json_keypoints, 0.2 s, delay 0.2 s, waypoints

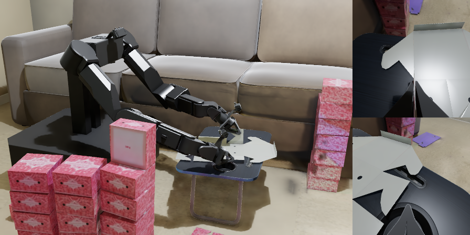R 684 -150 284, 67 59 -45, 68 -73 5, 0. L 661 94 311, 74 18 -65, 22 -98 -2, 2. Camera 992 -1665 1029, -32 88 -34, 94 34 0
{"right": {"points": [602.7, -220.8, 338.1, 676.8, -143.0, 283.7, 690.3, -157.7, 284.7]}, "left": {"points": [572.0, 72.3, 388.4, 663.2, 82.8, 310.3, 658.3, 104.3, 310.7]}}

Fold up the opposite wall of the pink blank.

{"right": {"points": [612.0, -181.9, 329.2, 685.3, -106.2, 271.0, 698.6, -121.1, 271.7]}, "left": {"points": [572.3, 73.0, 388.8, 662.8, 84.0, 310.0, 658.3, 103.5, 310.2]}}
